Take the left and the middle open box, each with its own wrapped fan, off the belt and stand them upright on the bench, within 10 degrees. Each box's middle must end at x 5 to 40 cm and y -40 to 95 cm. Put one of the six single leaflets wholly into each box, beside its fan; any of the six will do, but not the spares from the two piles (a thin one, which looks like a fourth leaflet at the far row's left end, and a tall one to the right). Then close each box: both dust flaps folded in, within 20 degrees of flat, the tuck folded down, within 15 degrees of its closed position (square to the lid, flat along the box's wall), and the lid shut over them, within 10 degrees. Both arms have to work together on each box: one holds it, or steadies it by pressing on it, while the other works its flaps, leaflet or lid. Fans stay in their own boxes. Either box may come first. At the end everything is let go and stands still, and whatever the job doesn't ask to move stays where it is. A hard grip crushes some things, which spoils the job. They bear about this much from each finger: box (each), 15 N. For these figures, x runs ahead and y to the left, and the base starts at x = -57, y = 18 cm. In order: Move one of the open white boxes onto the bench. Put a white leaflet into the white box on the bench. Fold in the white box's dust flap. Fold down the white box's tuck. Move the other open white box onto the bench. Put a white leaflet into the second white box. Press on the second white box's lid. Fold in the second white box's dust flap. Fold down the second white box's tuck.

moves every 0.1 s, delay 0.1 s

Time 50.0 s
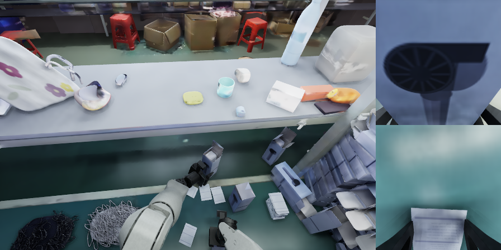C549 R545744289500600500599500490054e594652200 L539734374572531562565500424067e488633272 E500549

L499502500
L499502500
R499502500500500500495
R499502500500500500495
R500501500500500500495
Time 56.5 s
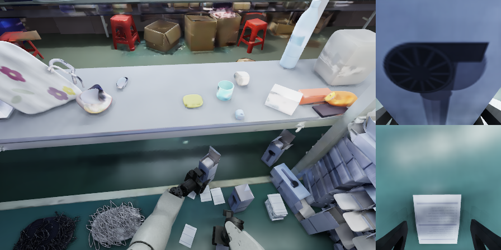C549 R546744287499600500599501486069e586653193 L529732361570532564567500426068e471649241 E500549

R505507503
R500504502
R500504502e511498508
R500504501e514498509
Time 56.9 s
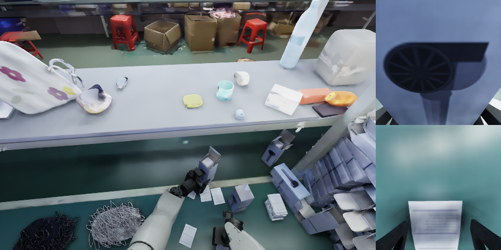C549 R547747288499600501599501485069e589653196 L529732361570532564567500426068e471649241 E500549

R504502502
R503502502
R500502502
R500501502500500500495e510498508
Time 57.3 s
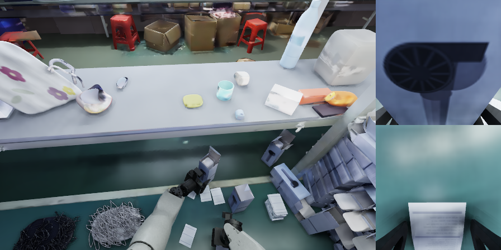C549 R547748288499600500599501486069e592653198 L529732361570532564567500426068e471649241 E500549

R500500502500500500495e512497508
R504499504501500500495
R503500502501500500495
R501500500500500500495
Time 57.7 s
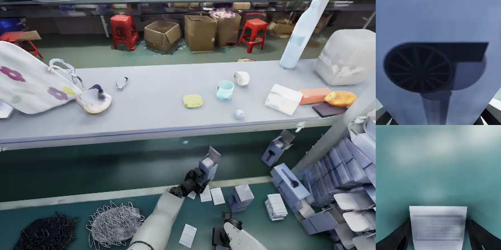C549 R547748289499600501599501486061e594652200 L529732361570532564567500426068e471649241 E500549

R500499500500501500495
R500499500500500500495
R500499499500500500495
hold
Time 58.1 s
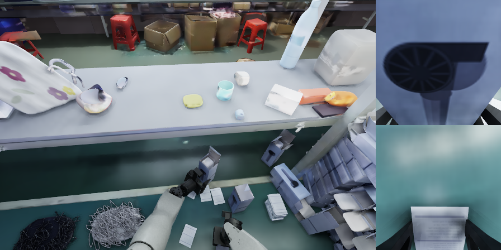C549 R546748289498600501599502486055e594652200 L529732361570532564567500426068e471649241 E500549

hold
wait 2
R500499500500500499495
R501499500500500499495
R501499500500500500495
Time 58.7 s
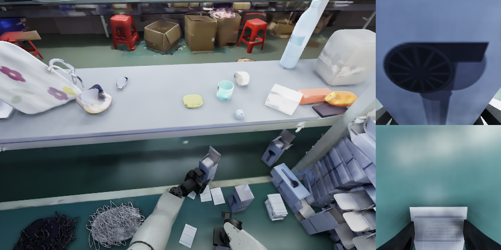C549 R546748289499600501599502485052e594652200 L529732361570532564567500426068e471649241 E500549

R501499500500500500495
R501499500500500500495
R501499500500500500508
hold
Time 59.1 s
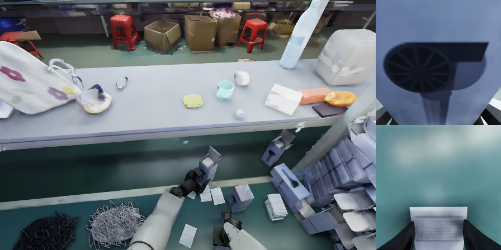C549 R546748289499600501599502485052e594652200 L529732361570532564567500426068e471649241 E500549

hold
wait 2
R501492498 L500497500
R501486496 L499495500
R500476492 L495492491
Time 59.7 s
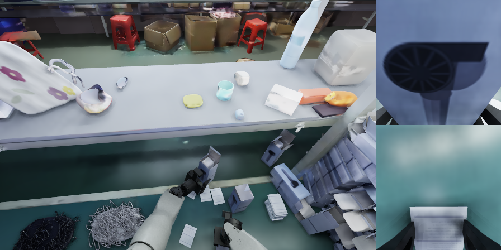C549 R549747288501600501599499485052e593652198 L530731361570532564567500426068e470650239 E500549

R496467491e471498465 L490491481
R492472492503499503500e482496470 L483495471501500499500
R480478490505497505500e501494479 L477504462
R481481492506496506500 L477506460500498500500
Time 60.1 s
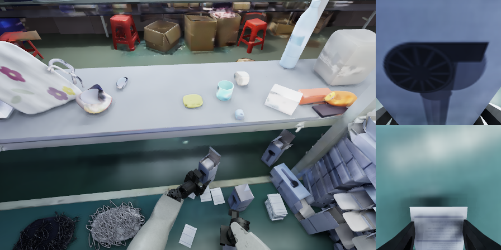C549 R547737286499600505599502487052e591651190 L527728353571530564567500426068e466653229 E500549

R499488499504498502500 L485503474
R504490504506498501500 L487502476
R495489506509496504500e530492502 L485496475
R493487505511495504500e535490502 L482494470
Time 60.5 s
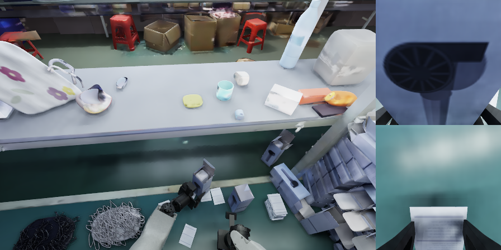C549 R547734287496599514599506491052e598649187 L522728342570529565568501427068e460654217 E500549

R498491503507496502500 L486501477
R499490504507497502500 L483508473499498501500
R494488506509496504500 L483505470
R492487505511495505500 L482499468
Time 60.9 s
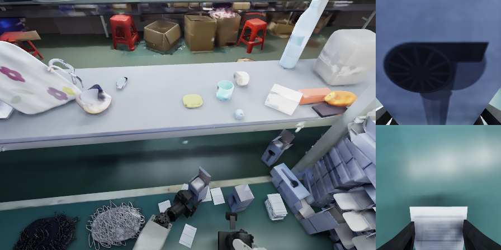C549 R546731289491596525599510497052e608647188 L515729332568530566569501428068e456654207 E500549

R495491500506496503500 L488501476
R496490501508495503500 L486506477
R491486504514493505500 L484508475499498500500
R489483505516492506500 L488509483
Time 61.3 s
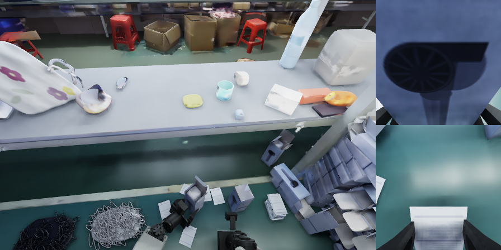C549 R543728290483591539599515507052e615644187 L512731322569530566570500428068e453654199 E500549

R494484503515492505500 L493514491
R493484505516492505500 L498514496
R492483504516492506500 L499509502
R491484503515493506500 L503500504
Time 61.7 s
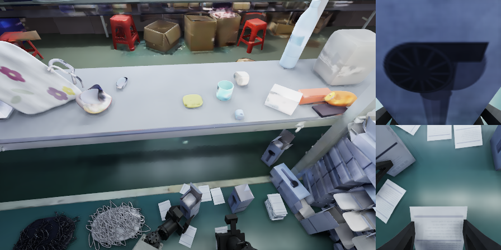C549 R542723292474580554596518520052e623640187 L508737318567531567571500429068e452654197 E500549

R491484504516493506500 L503497504
R490484504516492506500 L502497502
R490484503515492505500 L501498501
R492485504515492505500 L501497501
